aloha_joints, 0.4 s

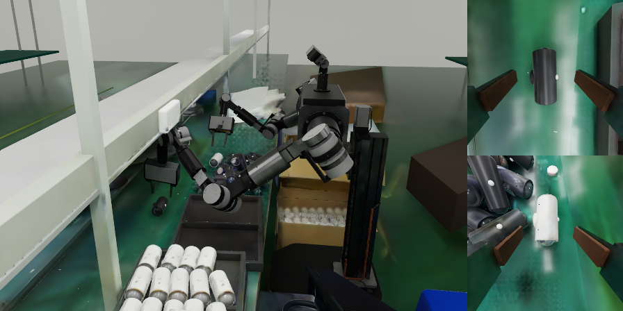R joints 144 -57 -96 -71 71 118 -69, 529 -439 103, 5 59 -81, 100 -9 0, 65. L joints -142 -87 135 -77 -45 93 41, 662 207 91, 16 -31 -94, -99 -3 -16, 74. Camera 125 1768 854, 13 -93 -34, -99 -14 0
[-2.484, -1.517, 2.363, -1.349, -0.780, 1.619, 0.719, 1.00, 2.514, -0.990, -1.679, -1.234, 1.247, 2.057, -1.211, 0.88]

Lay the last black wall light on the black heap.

[-2.490, -1.517, 2.355, -1.322, -0.761, 1.602, 0.733, 1.00, 2.514, -0.990, -1.679, -1.234, 1.247, 2.057, -1.211, 0.87]
